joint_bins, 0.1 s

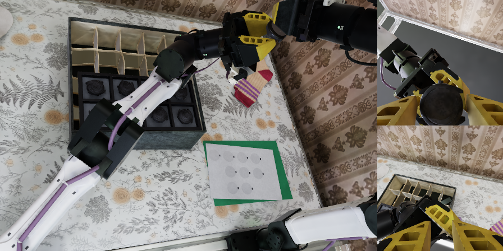R joints 18 87 116 -65 -2 2, 368 -178 427, 76 28 -58, 31 -95 -4, 17. L joints -43 168 156 86 42 117, 352 -178 382, -30 -63 72, 91 -41 2, 40. Camera 2 197 723, 39 -41 -82, -18 -91 38

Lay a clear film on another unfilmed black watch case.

128 125 124 128 127 128 103 128 128 128 128 128 128 70
